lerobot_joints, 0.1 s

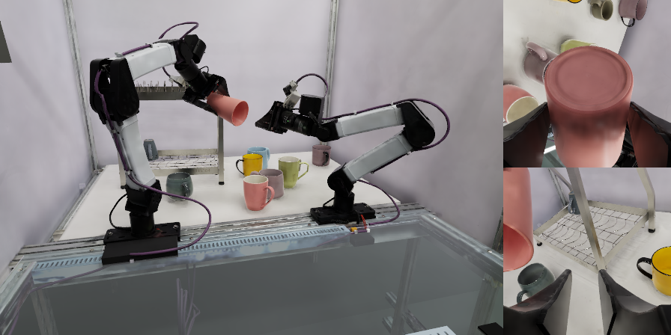R joints 49 40 21 26 13 14, 231 -91 272, 81 57 13, 58 -76 -27, 27. L joints -40 77 92 -56 1 -73, 258 49 338, 58 -48 -65, 30 -62 73, 70. Camera -824 188 469, 92 -22 -31, -23 -97 0
{"right_j1.pos": 48.8, "right_j2.pos": 40.4, "right_j3.pos": 21.4, "right_j4.pos": 25.9, "right_j5.pos": 13.2, "right_j6.pos": 14.2, "right_grip.pos": 30, "left_j1.pos": -39.5, "left_j2.pos": 77.1, "left_j3.pos": 91.9, "left_j4.pos": -55.8, "left_j5.pos": 0.7, "left_j6.pos": -73.4, "left_grip.pos": 77}

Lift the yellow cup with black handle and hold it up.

{"right_j1.pos": 42.3, "right_j2.pos": 49.1, "right_j3.pos": 30.1, "right_j4.pos": 8.9, "right_j5.pos": 16.1, "right_j6.pos": 22.8, "right_grip.pos": 31, "left_j1.pos": -39.1, "left_j2.pos": 76.0, "left_j3.pos": 100.9, "left_j4.pos": -58.5, "left_j5.pos": -8.0, "left_j6.pos": -60.1, "left_grip.pos": 33}
